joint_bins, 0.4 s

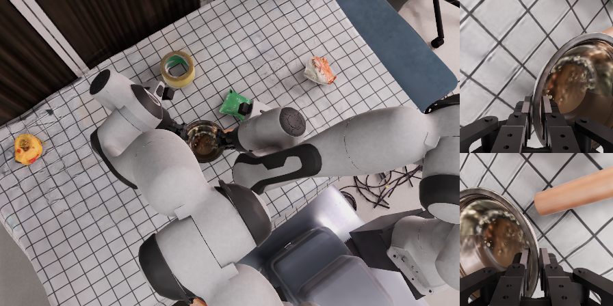R joints 20 27 23 -129 46 182 -13, 487 131 67, 26 39 -88, -58 -67 -47, 9. L joints 5 35 1 -100 -20 111 11, 566 233 67, -34 -36 -87, -53 -69 49, 8. Camera 227 242 1184, 20 -10 -97, -44 -90 0

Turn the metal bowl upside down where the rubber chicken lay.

88 107 139 135 143 37 111 1 115 129 136 152 145 71 72 1
